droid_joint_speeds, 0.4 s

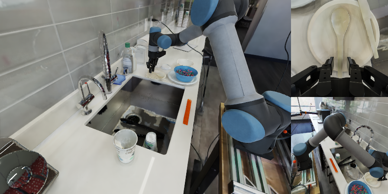R joints -223 -45 77 -122 -90 -210, 629 -399 35, 0 0 -100, 22 97 0, 28. Camera 306 551 532, 28 -74 -61, -92 -39 5

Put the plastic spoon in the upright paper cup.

[0.00, 0.00, 0.01, -0.01, 0.00, 0.00, 0.99]
